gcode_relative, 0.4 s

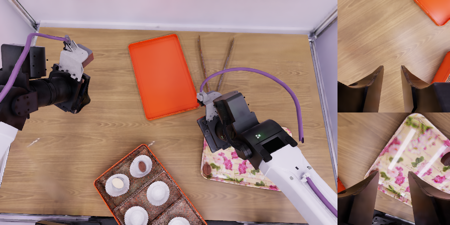R 298 -138 114, 33 19 -92, 50 -87 0, 48. L 381 244 197, 50 -28 -82, -49 -87 -1, 29. Camera 171 3 752, 29 1 -96, 3 -100 0

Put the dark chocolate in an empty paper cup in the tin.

T1 G91 G1 X19.7 Y-54.6 Z-11.9 A-0.3 B0.0 C-5.0 S47.5
T2 G91 G1 X0.0 Y0.0 Z0.0 A0.0 B0.0 C0.0 S27.8
